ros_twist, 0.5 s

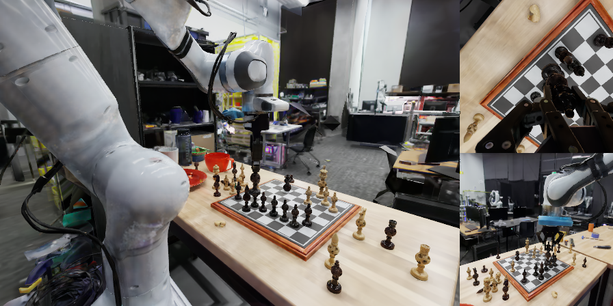R 378 49 182, 0 0 -100, 70 72 0, 27. Camera -109 -381 387, 65 72 -24, 75 -67 0

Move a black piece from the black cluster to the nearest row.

twist: {linear: {x: 0.003, y: 0.001, z: -0.076}, angular: {x: 0.00, y: 0.00, z: 0.00}}
gripper: {position: 0.000}
